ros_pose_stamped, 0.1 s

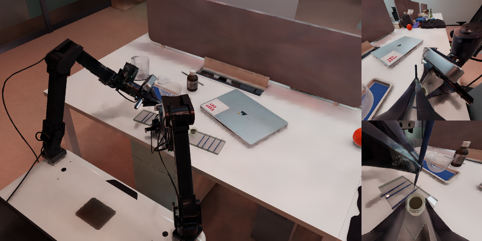R 385 74 29, 63 73 -28, 76 -65 0, 35. L 391 82 106, 24 -91 -34, -97 -22 -9, 2. Camera -508 -617 940, 65 43 -63, 56 -83 0
right_pose: {position: {x: 0.3851, y: 0.0744, z: 0.0292}, orientation: {x: -0.727, y: -0.333, z: -0.546, w: 0.249}}
right_gripper: {position: 0.0347}
left_pose: {position: {x: 0.3909, y: 0.0819, z: 0.1057}, orientation: {x: 0.623, y: -0.529, z: 0.473, w: 0.327}}
left_gripper: {position: 0.0025}

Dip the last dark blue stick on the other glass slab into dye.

right_gripper: {position: 0.0557}
left_pose: {position: {x: 0.3834, y: 0.0911, z: 0.1018}, orientation: {x: 0.581, y: -0.613, z: 0.438, w: 0.309}}
left_gripper: {position: 0.0000}
